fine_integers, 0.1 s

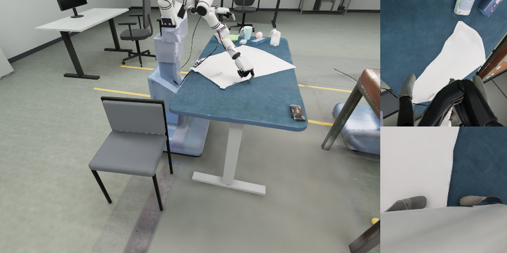R 519 -258 13, 26 31 -91, 77 -64 0, 48, tips -18 89 127, -32 129 145, -28 70 86, -43 79 73, -62 80 69. L 321 410 178, 41 -53 -74, 89 7 45, 100, tips 26 66 139, 37 158 147, 33 78 77, 44 84 63, 57 82 49. Camera 481 -1476 601, -20 74 -64, 97 24 -2
51927,-25771,1317,-26333,-12381,-5640,4799,-1844,8894,12728,-3164,12912,14531,-2759,6994,8577,-4336,7910,7349,-6193,7966,6864,32112,41020,17775,17561,16428,-819,10000,2576,6643,13892,3727,15797,14710,3284,7846,7715,4396,8450,6333,5678,8189,4904

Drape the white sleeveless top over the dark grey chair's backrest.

51770,-25820,475,-26337,-12395,-5635,0,-1404,9854,11251,-3081,11175,13965,-2758,6994,8577,-4335,7910,7349,-6193,7966,6864,32112,41020,17775,17561,16428,-819,10000,2576,6643,13892,3727,15797,14710,3284,7846,7715,4396,8450,6333,5678,8189,4904
